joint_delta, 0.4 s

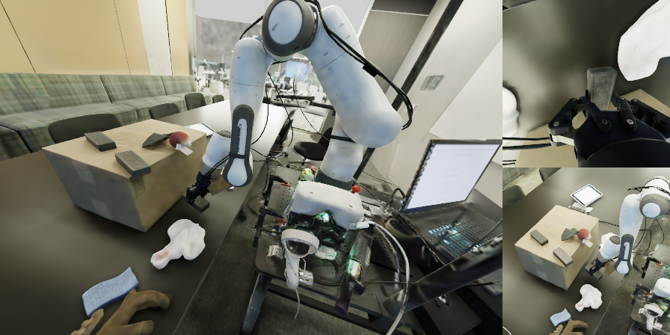R joints 6 44 3 -137 -8 200 33, 506 114 63, 29 13 -95, 28 93 22, 53. Camera 196 563 595, 17 -83 -53, -95 -29 15

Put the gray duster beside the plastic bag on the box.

R599192496367582311565460
